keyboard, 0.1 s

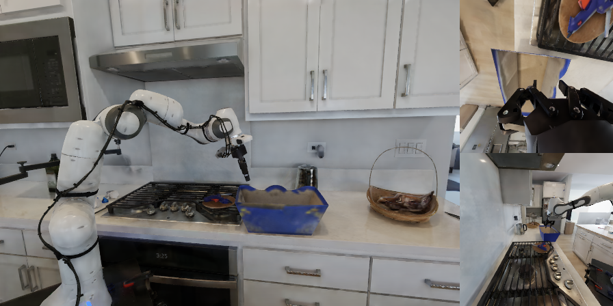R 75 299 1044, 28 96 -1, 2 1 100, 56. Camera 519, 0 17 99, 100 3 0

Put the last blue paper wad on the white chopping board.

> d25 s11 k1 e2 l2
